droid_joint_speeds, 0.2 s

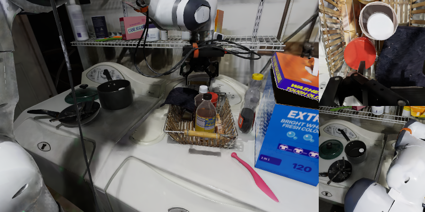R joints -7 17 -11 -97 4 115 -35, 620 -180 171, 0 1 -100, -29 96 1, 85. Camera -18 -371 463, 74 45 -51, 49 -87 -6

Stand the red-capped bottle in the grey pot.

[-0.07, 0.07, -0.02, 0.11, 0.04, -0.05, -0.01, 0.00]
